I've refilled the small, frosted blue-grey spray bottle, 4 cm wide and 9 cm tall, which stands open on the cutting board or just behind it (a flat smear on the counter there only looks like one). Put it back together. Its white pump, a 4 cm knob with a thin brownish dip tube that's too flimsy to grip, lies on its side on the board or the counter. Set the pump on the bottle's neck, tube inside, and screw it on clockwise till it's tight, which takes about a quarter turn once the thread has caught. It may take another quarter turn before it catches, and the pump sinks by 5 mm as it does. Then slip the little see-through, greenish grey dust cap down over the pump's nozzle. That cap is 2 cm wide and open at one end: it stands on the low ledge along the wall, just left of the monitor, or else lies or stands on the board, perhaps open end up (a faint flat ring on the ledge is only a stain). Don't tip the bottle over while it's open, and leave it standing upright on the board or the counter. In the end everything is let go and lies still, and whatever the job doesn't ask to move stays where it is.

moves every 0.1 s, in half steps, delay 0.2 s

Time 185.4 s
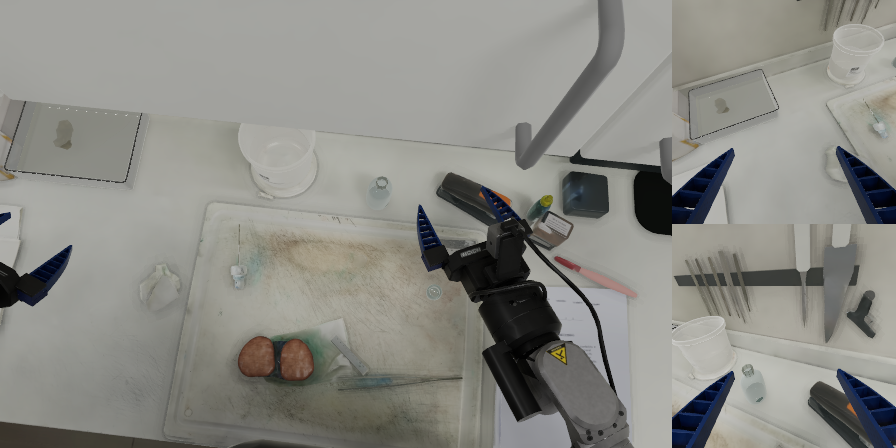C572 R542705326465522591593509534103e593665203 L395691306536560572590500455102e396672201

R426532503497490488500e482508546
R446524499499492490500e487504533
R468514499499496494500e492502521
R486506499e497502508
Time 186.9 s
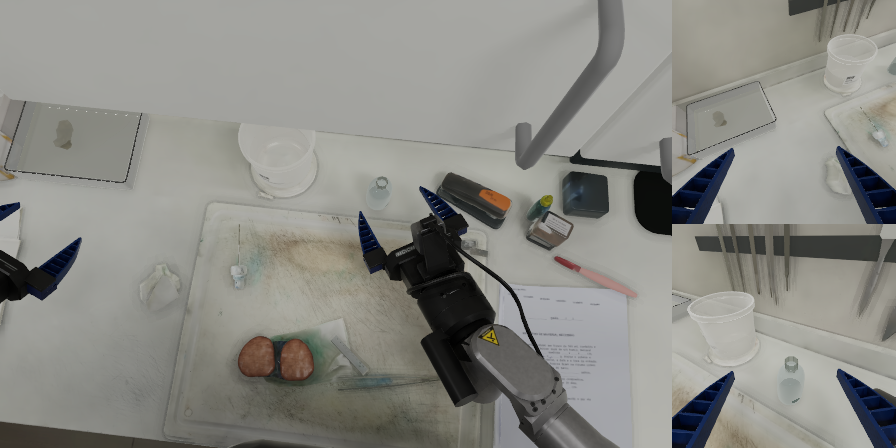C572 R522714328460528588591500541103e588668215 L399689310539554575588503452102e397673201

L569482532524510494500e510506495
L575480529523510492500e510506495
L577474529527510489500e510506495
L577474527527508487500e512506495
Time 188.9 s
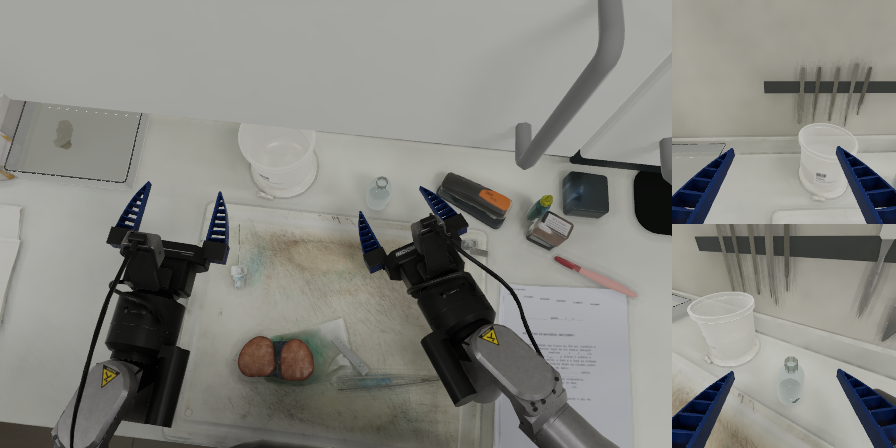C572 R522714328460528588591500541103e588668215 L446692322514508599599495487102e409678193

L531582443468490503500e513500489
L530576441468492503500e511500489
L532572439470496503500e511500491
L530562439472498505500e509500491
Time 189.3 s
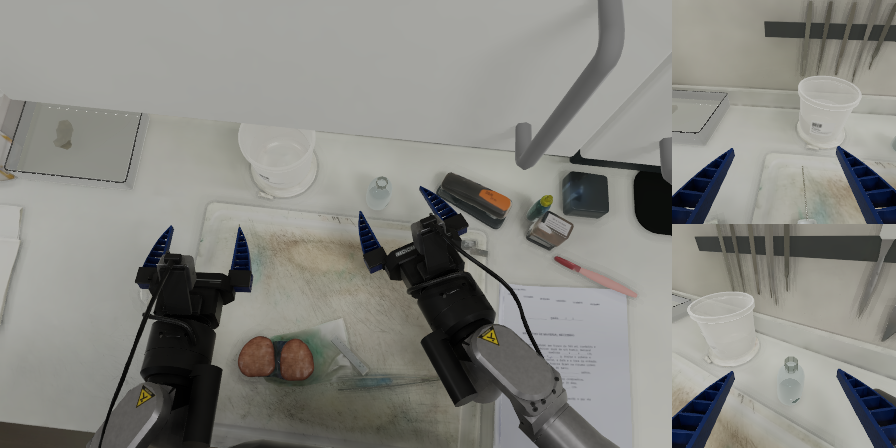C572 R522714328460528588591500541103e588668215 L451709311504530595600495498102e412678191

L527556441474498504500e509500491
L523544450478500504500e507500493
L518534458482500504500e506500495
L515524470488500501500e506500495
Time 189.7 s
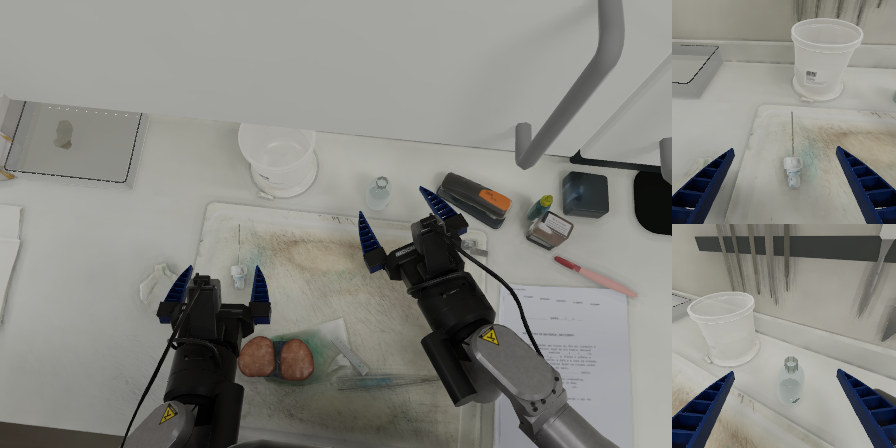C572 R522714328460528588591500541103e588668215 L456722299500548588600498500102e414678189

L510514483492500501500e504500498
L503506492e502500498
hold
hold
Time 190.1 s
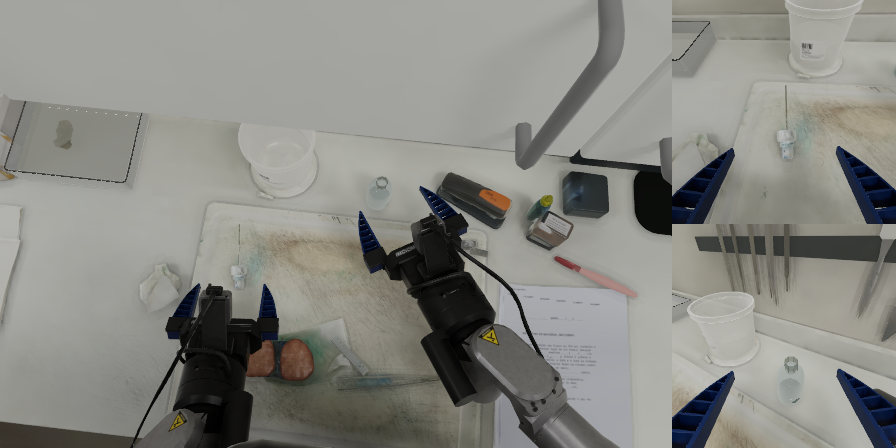C572 R522714328460528588591500541103e588668215 L458726294499554584600500501102e414678189

hold
hold
R498512504500500500467 L502506504500500500460
R499522510500500500467 L501512510500500500460
R501530510498500500480 L499514514502500500462
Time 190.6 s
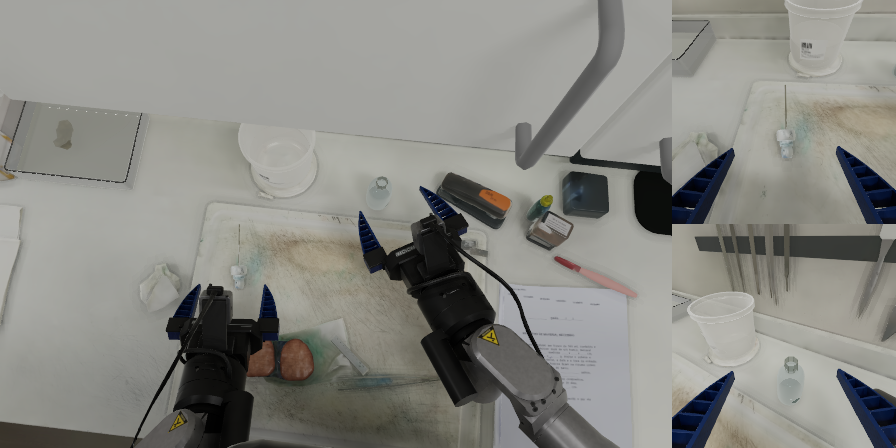C572 R522714328460527588591500541097e588669215 L458726294499555584600500501096e415678189

R501524508 L499512512502500500481
R501524508 L499512512500500500493
R499526510 L499512514
R501530510 L499514514
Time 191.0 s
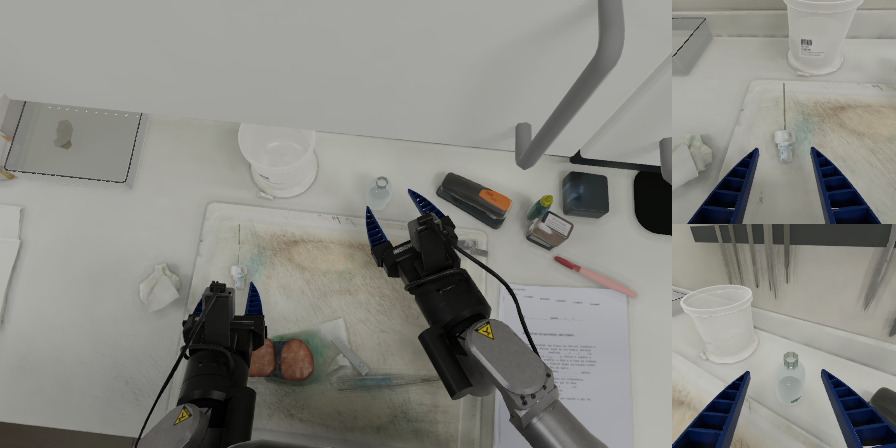C572 R522718330460528587591500542071e584671216 L458729296500554584600500500052e415679190

R503526510 L499512512e492504519
R503526510 L499512512e490504521
R501526510 L499514512
R501528510 L499514512
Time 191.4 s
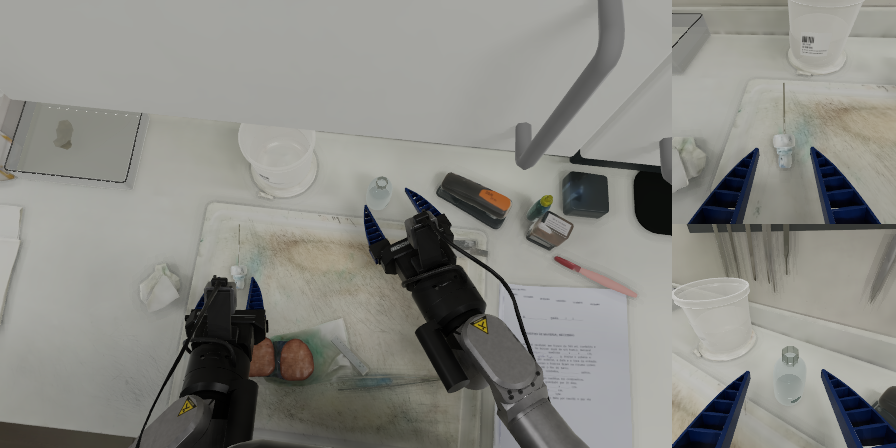C572 R521723332460528587591500542071e577675215 L458731299500554584600500501051e415680193

R501526510 L499512512
R501522510 L499510512
R501518510500500500500 L499508512
R501516510 L499508512
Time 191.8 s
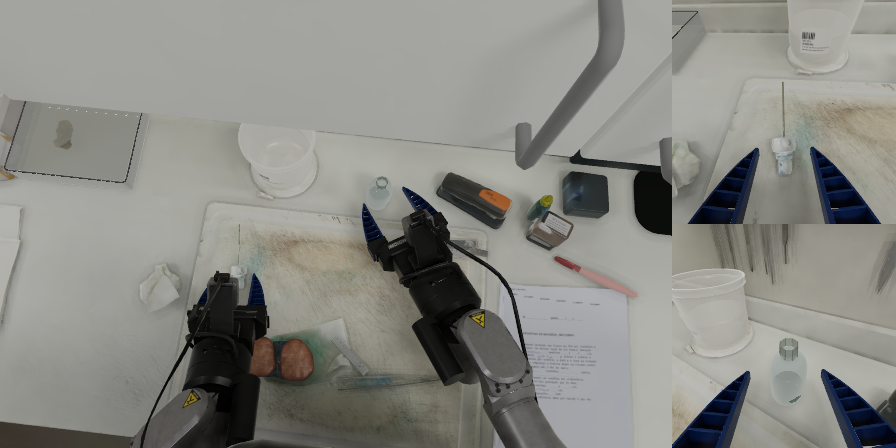C572 R521728335460528587591500542071e570678215 L459734301500555584600500500051e415681196

R501514510 L499506510
R499512510 L499506508
R499510508 L499506508e491502515
R499508506 L499504508e491500515
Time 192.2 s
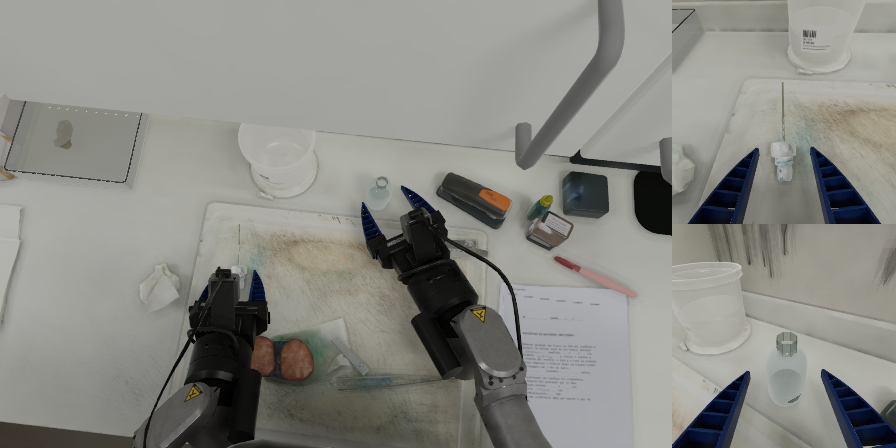C572 R520731336459528587591500542071e565680216 L458736302500555584600500500051e415681198

R499506506 L499504506
R497506508 L499504506
R497506508 L499504506
R497504508 L499504506
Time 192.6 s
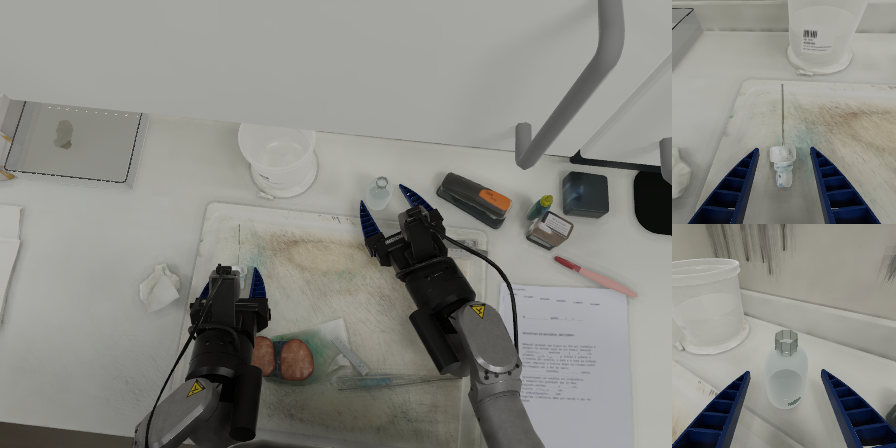C572 R520732338460528587591500542071e562681217 L459736304500554584600500500051e415682200

R499504508 L499504506
R497504508 L499504506
R497506508 L499504508
R497504506e501496514 L499504508
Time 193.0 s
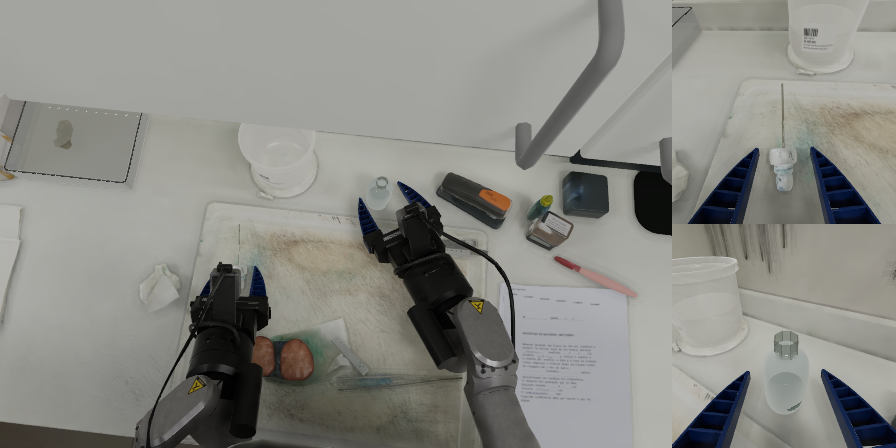C572 R519733339460528587591500542071e560681219 L458737305500555584600500500051e415682201

R499504506e503496514 L499502508
R497508506 L499502506
R495506507 L499504506
R498506504 L500502504e491500511
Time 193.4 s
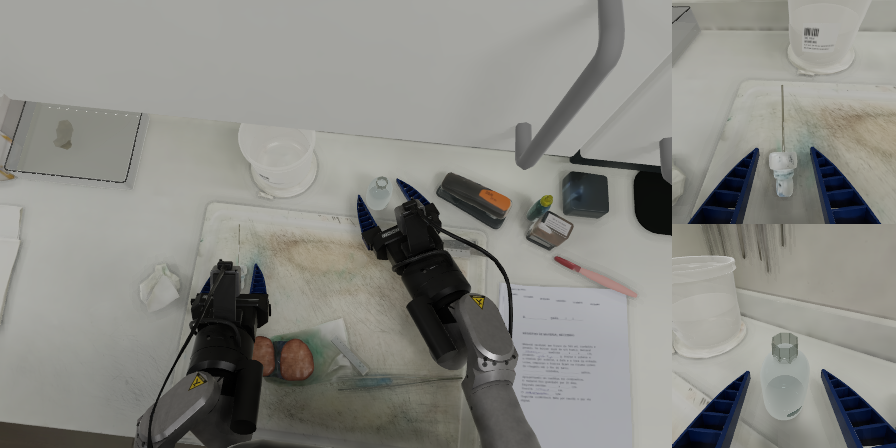C572 R519734341460527587591500542071e559680221 L458738306500555584600500500051e415682202

R500506500498498500460 L500500504500500500463e491498511
R502506498498498500460 L498500502500502500463
R502506496500500498472 L498500500500500500477
R502506496500500498489 L498500500500500500489
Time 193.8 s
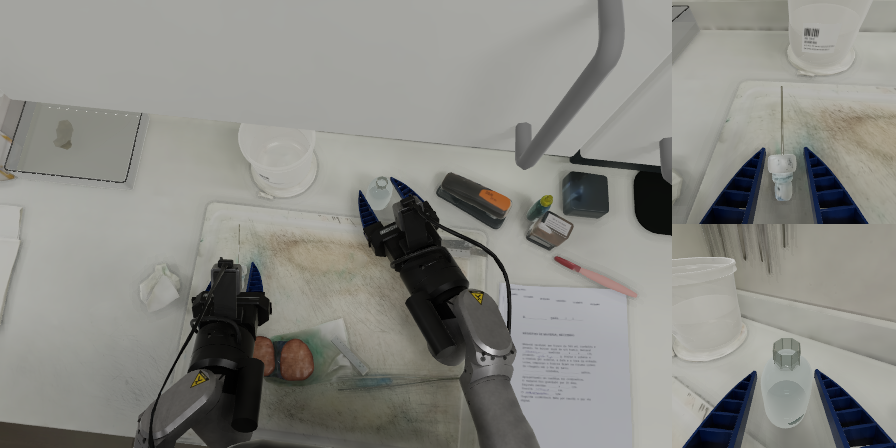C572 R518734342459527587590500543050e558680223 L459738306500555584600500500032e414682203

R504506496498500500489 L498500500500500500489
R504506496498500500489 L498500500500500500489
R502506496
R502506498
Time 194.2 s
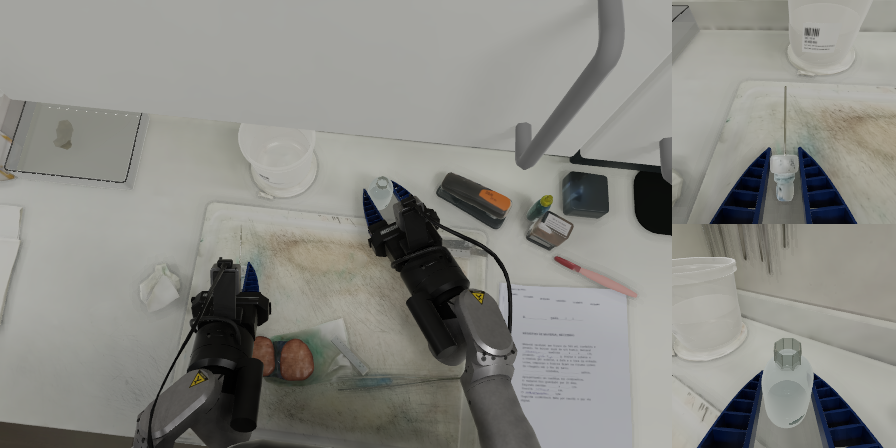C572 R518734342459527587590500543042e558680223 L458738306500555584600500500027e414682203

R502506498
R502506498
R502506498
R502506498
R502506498
R502506496
R493480489 L502468500
R484452479 L506436501
R474458476502494498490 L512442503499502494490
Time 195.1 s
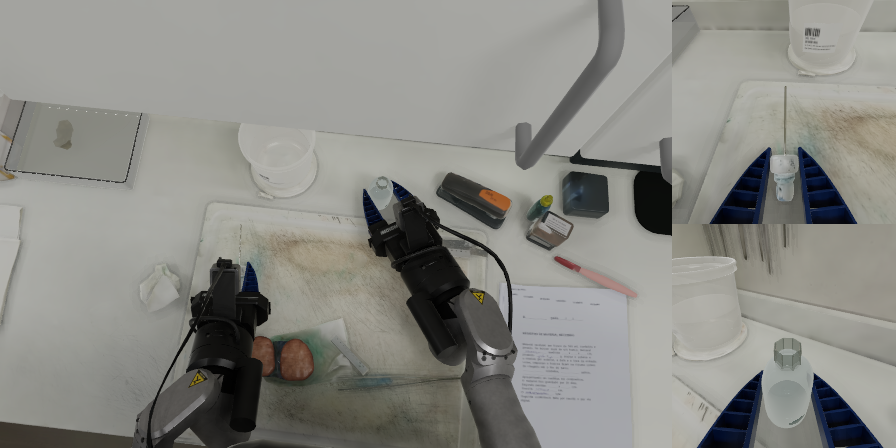C572 R518734342459528587591500542042e559680223 L458737306500555584600500500027e414682203

R472486477502488498490 L516464500499502488490
R482500482500490500490 L512472503497502488490
R485498485500492500490 L514474503497504486490
R484498483498492500490 L513472505499504486490
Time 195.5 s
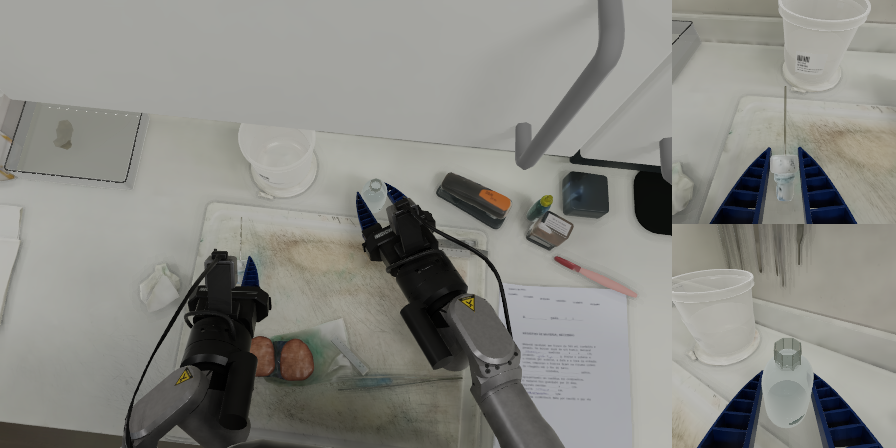C572 R514728338456528586589499545042e568678221 L461728306504556583600494499027e411681204

R487500487498494500490 L510478503499502490490
R487498489500494500490 L512478503497502490490
R483496488500492502490 L516478502497502488490
R483498486500490500490 L518474504497502488490
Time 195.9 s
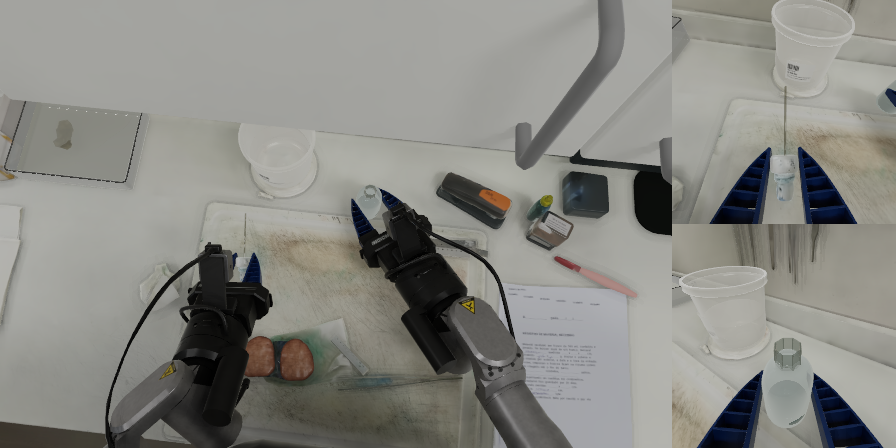C572 R512728336453529583587500549042e570677221 L463723306511557581599485498027e409680205

R484500483500492500490 L518476504495502488490
R485498485500492500490 L518474504497502488490
R487498487500492500490 L515480505499502490490
R487498487500492500490 L514480503497502490490
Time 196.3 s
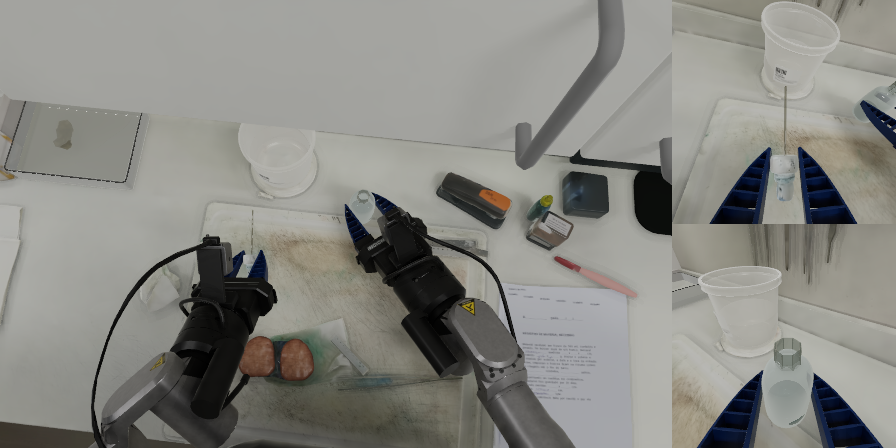C572 R509728333448528581584500554042e571677220 L467719307517559579597476497027e408680207

R483496488500492500490 L516476502495502488490
R483498486500492500490 L518474504495502486490
R483496486500492500490 L518476504497502486490
R484498483500492500490 L518476504497502488490
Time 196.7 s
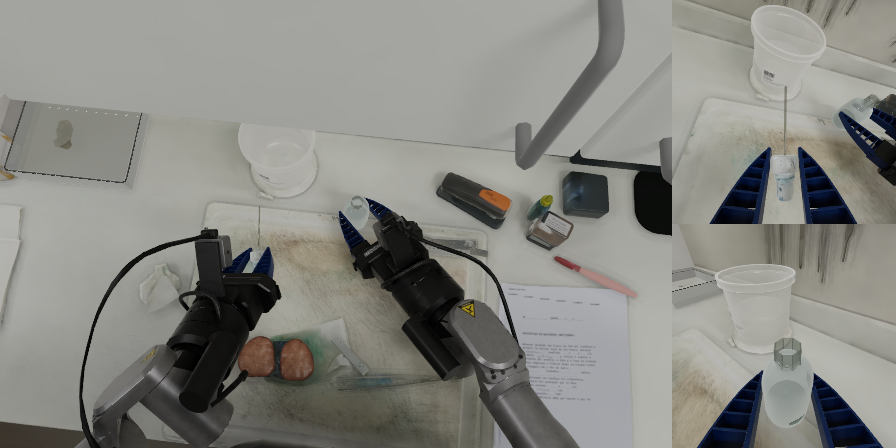C572 R506728330444529578581500558042e572676221 L471715307523560577594467497027e407680209

R487498487500492502490 L515480505497502490490
R487498487500492502490 L515478505495502490490
R489500487500494500490 L516478502495502488490
R487500485500494500490 L518474504495502488490
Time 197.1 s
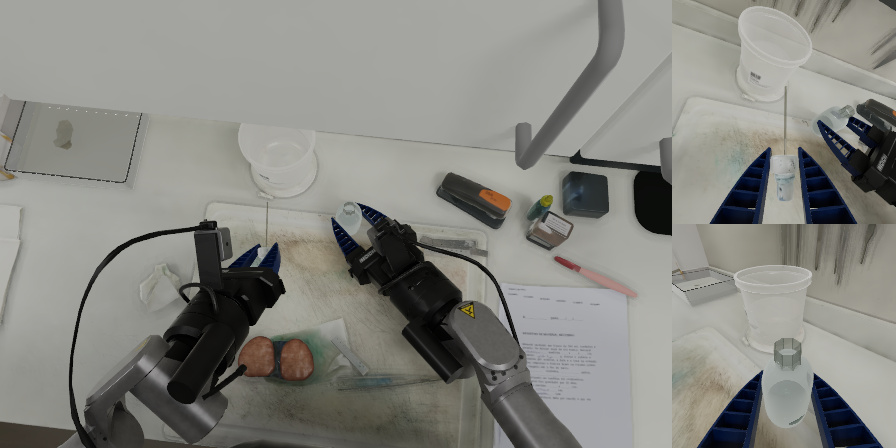C572 R503728328440528575578500563042e573676221 L474711307530560574591459497027e406680212

R482500484500492500490 L518476504495502488490
R482500484500490500490 L519474506495502486490
R487500487500492500490 L512480503495502490490
R489500489500494500490 L515480505495502490490
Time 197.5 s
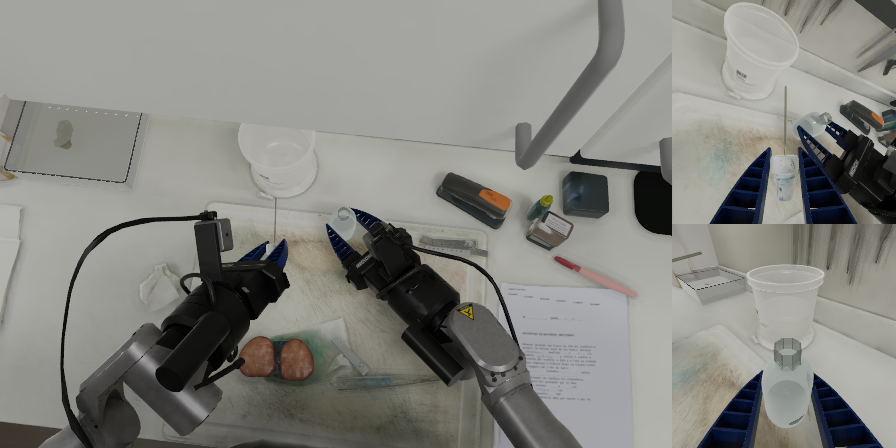C572 R500728325436528572575500566042e573676220 L478706307536560571587451498027e406680216

R487500485500492498490 L519480506493502489490
R484500483500490498490 L521478508493502489490
R482498484500490500490 L521476506495502488490
R482498484500492502490 L523476506495502486490
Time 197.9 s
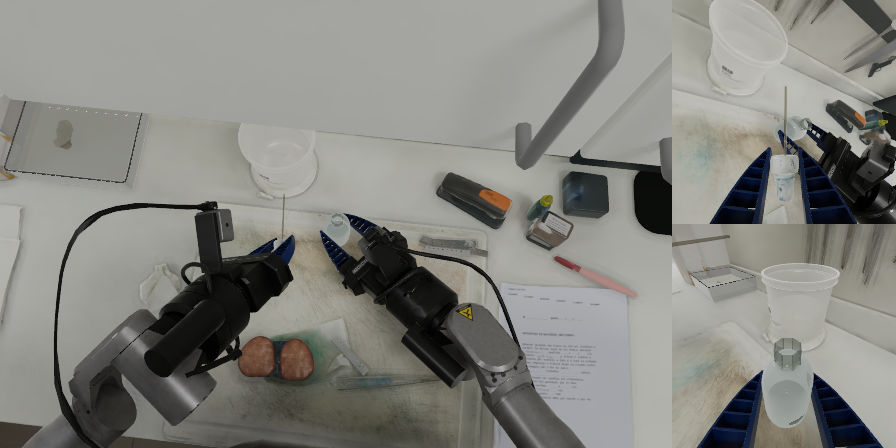C572 R498728323433529569572500570042e574676221 L481703307541561568583445499027e406680219

R489500489 L516484504495500490490
R487502487500492500490 L507492505486486481490
R482500482500490500490 L502500502477472468490
R480500478500488500490 L500502500474466464490
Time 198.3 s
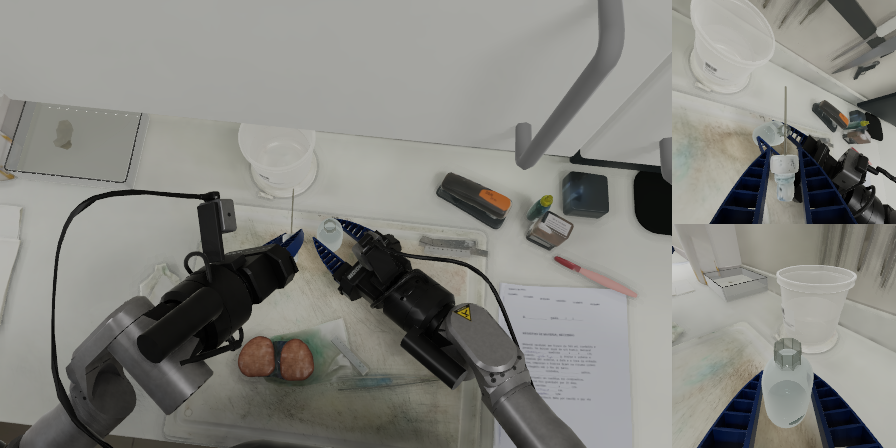C572 R495728320430528565568500573042e574675221 L485699308547560565578438500027e407680223

R480500480500488500490 L500504498477470470490
R484510483502488500490 L500502500475468466490
R487518485502488500490 L500500502472464462490
R489520489498490502490 L500502500472466462490
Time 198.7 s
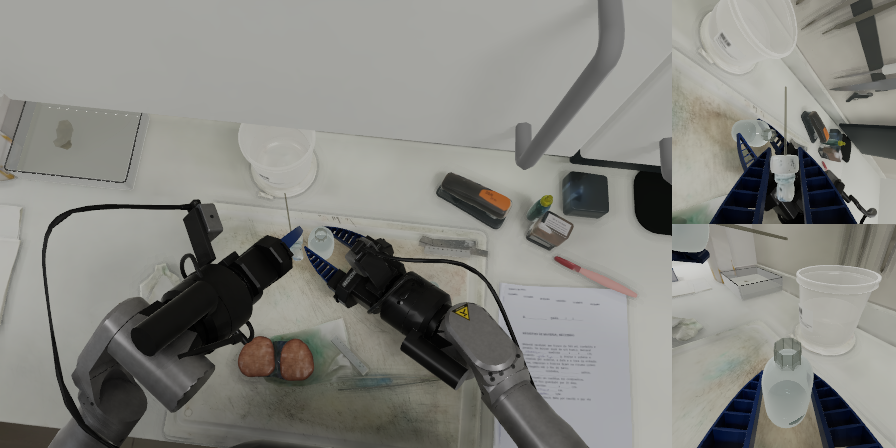C572 R492728316425528560562501578042e574675222 L485699308547560565559424527027e414683218

R491512495498492500490 L500502500479476474490e504502498
R498508500 L500502500470462461490e511502493
R498506500 L502500500458448444490
R500508500 L500502498454440434490
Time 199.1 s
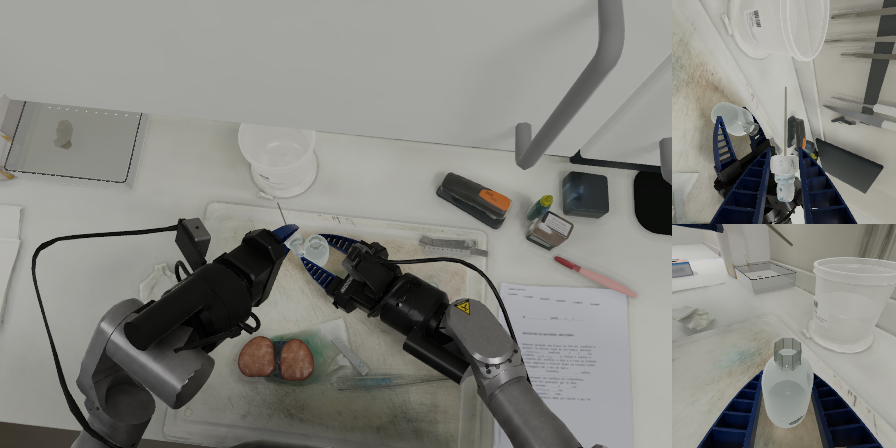C572 R489732313420528554556500583042e571676223 L485699308547560565529420553027e421685214

R500508502 L500502500452438434490e564506472
R502508500 L500502500452438434490e543502486
R502506500 L500500500454442438490
R504506498 L506500503470468459490
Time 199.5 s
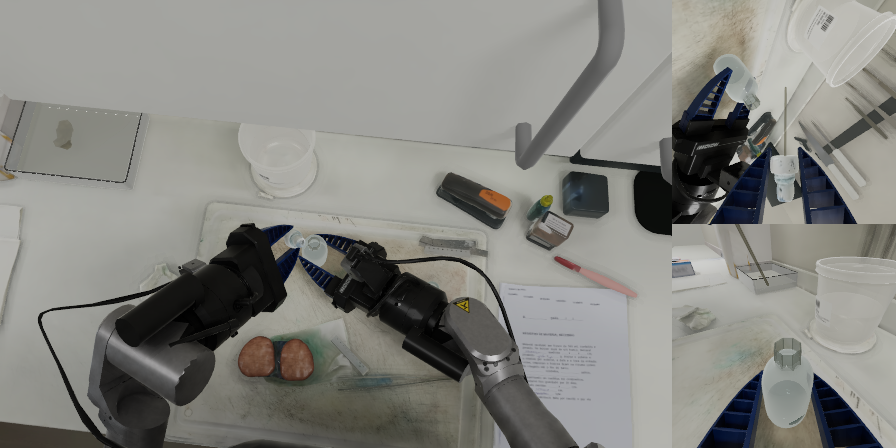C572 R488732314420527553555500583042e570676224 L485699308547560565460449576026e433687209

R504506498 L513496507486494481490e472502527
R504506498 L513496509491502489490e455500536
R504506498 L513496507495504492490
R504506498 L513496507495502492490
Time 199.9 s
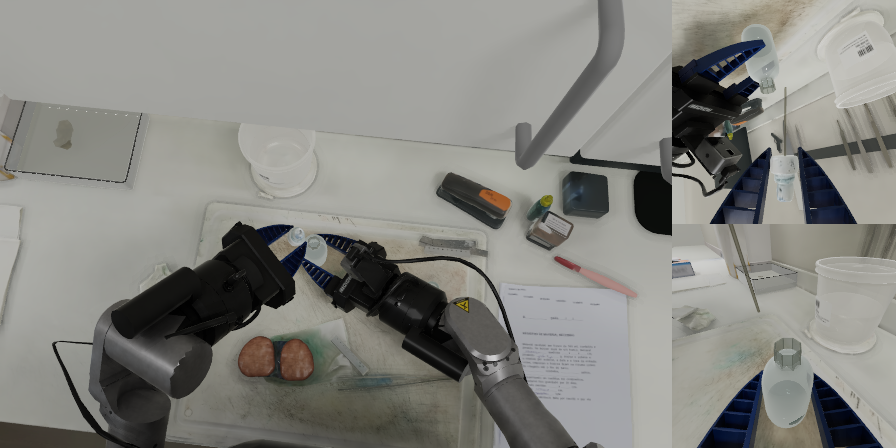C572 R488732314420527553555500583042e569677224 L486698309550560563435478573026e435687210

R504506498 L511498507493502493490e464496528
R504506498 L509498505495502494490e453494529
R504506498 L505500506498502496490
R504506498 L508502503495502494490
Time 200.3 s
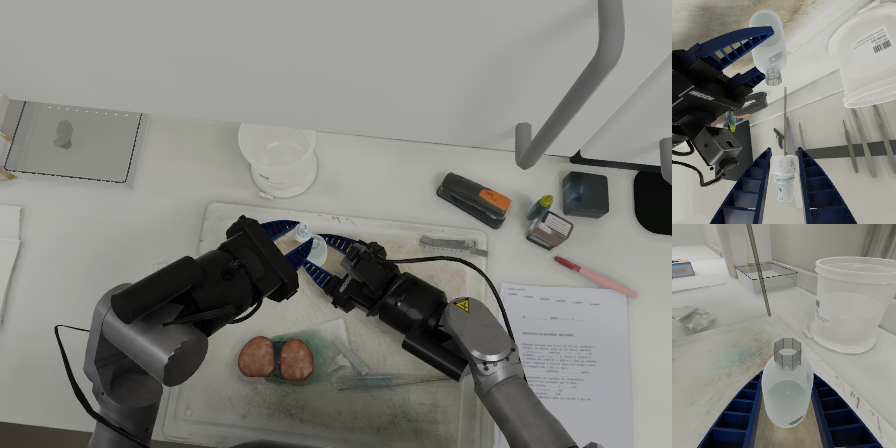C572 R488732314420527553555500583042e569676224 L489697310555559559435486575026e429687216

R504506498 L509502507495502494490e464492526
R504506498 L509502507495502494490e455490530
R504506498 L509504505496504496490
R504506498 L509502505493502495490
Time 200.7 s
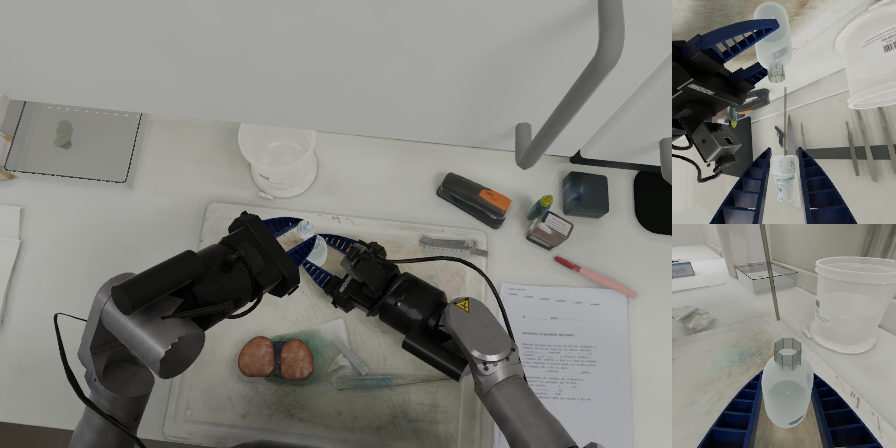C572 R488732314420527553555500583042e569676224 L490697311558559557435491575027e423686219

R504506498 L507500507495500494490
R504506498 L507502507495500494490e476490520
R504506498 L509502507495502492490e472490523
R504506498 L507504505496504496490
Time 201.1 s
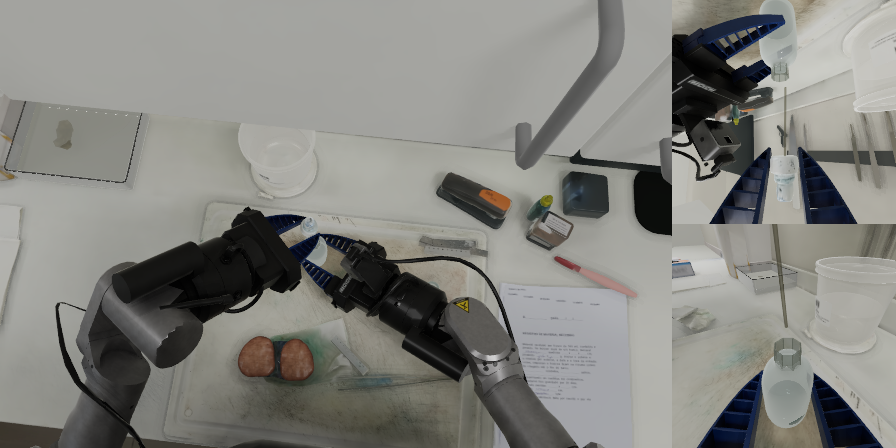C572 R488732314420527553555500583042e569676224 L492698312561558554436497576027e420685223

R504506498 L504502502
R504506498
R504506498
R504506498
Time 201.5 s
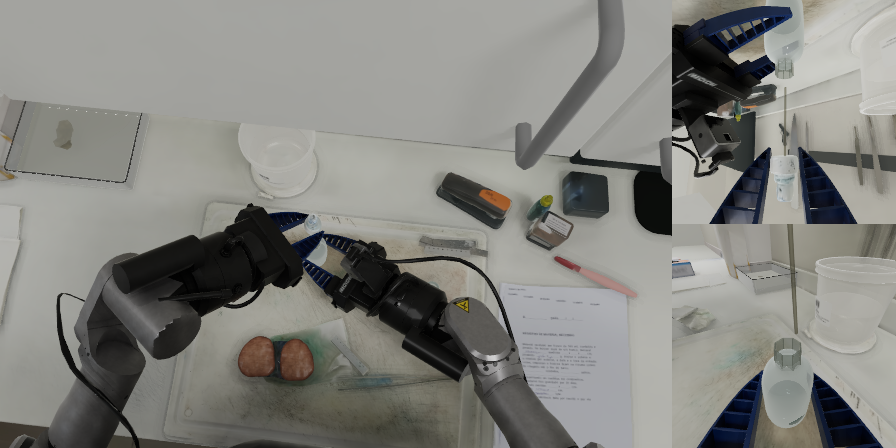C572 R488732314420527553555500583042e569676224 L493698313563558552437500577027e417683226

R504506498
R504506498
R504506498
R504506498
R504506498 L498512500492500505490
R504506498 L494524501485500509490
R504506498 L496516502491500507490
R504506498 L498516502
R504506498 L500524500e487498495
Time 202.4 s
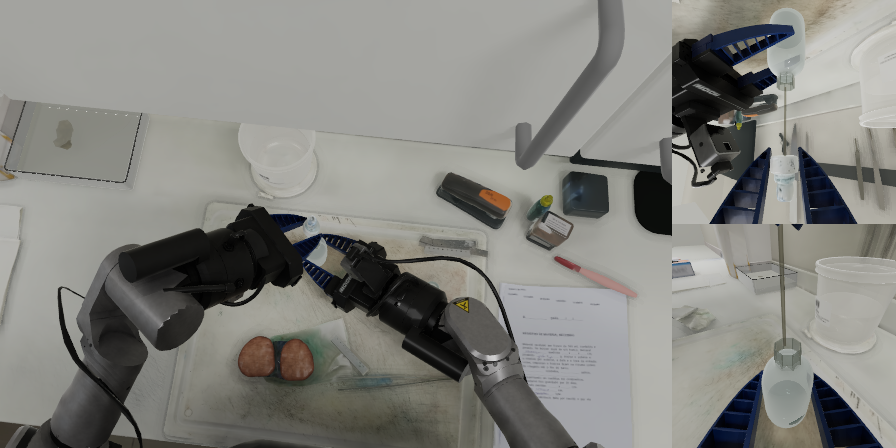C572 R488732314420527553555500583042e569676224 L492701313561563548437503577027e417683228

R504506498 L500528498e487498493
R504506498 L500524496
R504506498 L502522498
R504506498 L500520498
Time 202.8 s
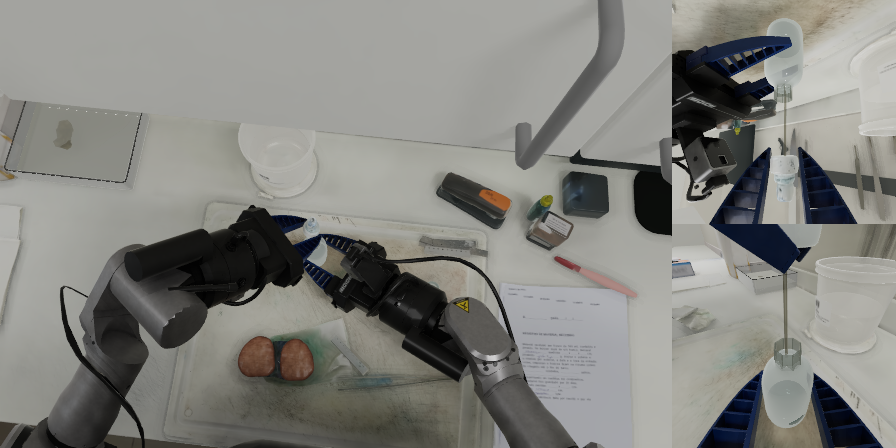C572 R488732314420527553555500583042e569676224 L492705313561564548436503577027e416682228

R504506498 L502518498
R504506498 L502518498
R504506498 L502516498
R504506498 L502514498
